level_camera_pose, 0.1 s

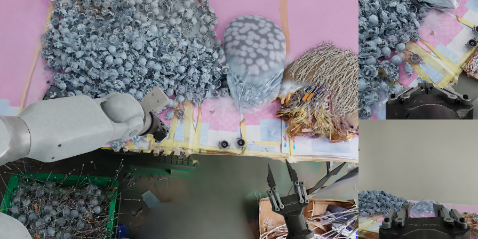R 254 1066 282, -25 -17 95, 97 -5 25, 47. L -36 1114 400, 30 93 23, 60 0 -80, 3. Camera 1156, 0 93 36, 100 0 0
R564766321475483595597495525047 L491778350530593523560500420003

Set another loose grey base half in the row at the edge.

R564766321475483595597496525048 L492779347526593527572500430000
